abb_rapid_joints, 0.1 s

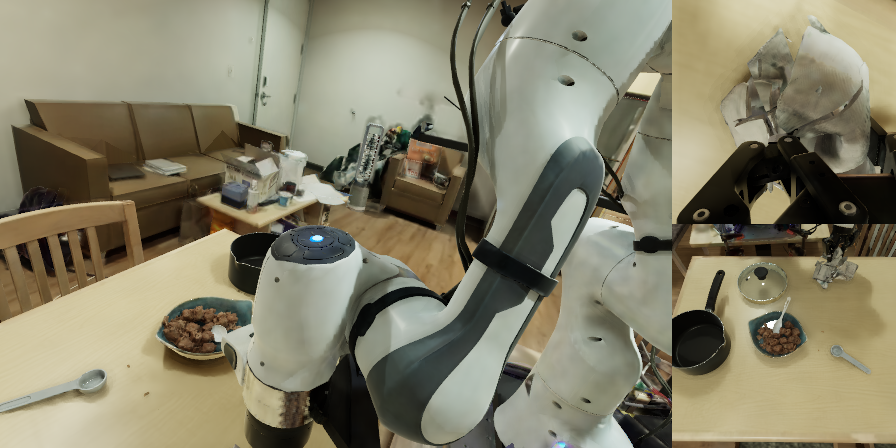R joints 25 14 12 -144 -3 158 21, 367 288 96, -2 2 -100, -34 94 3, 48. Camera 287 525 572, 25 -88 -40, -92 -35 20
MoveAbsJ [24.8,13.9,11.8,-143.9,-3.3,158.0,20.6], vmax, fine, tool0;
g_MoveTo 48.4;

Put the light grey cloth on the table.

MoveAbsJ [26.7,15.0,9.7,-144.3,-7.1,159.5,24.4], vmax, fine, tool0;
g_MoveTo 9.0;
